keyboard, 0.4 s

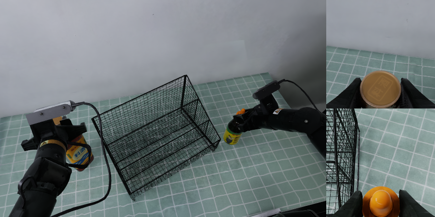R 250 574 364, -37 75 55, 85 3 53, 30. L -285 497 292, -34 50 80, 93 3 37, 32. Camera 790, 0 83 56, 100 0 0

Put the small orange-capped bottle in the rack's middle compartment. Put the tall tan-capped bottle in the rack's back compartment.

R> a1 r47 w1 x30 L> d2 r56 w1 i1 e1 x32
